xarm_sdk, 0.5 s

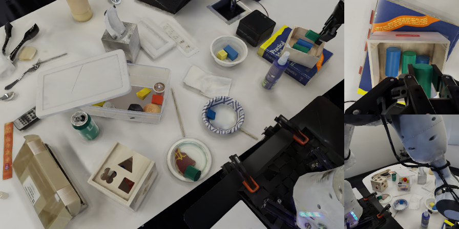R 334 -502 151, 9 3 -100, -39 92 -1, 28. Camera 171 345 830, 35 -29 -89, -64 -77 0
arm.set_servo_cartesian([334.2, -501.9, 150.5, -179.7, 5.3, -157.0])
arm.set_gripper_position(275)

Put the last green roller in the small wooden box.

arm.set_servo_cartesian([344.7, -501.1, 91.2, -180.4, 6.7, -157.1])
arm.set_gripper_position(0)
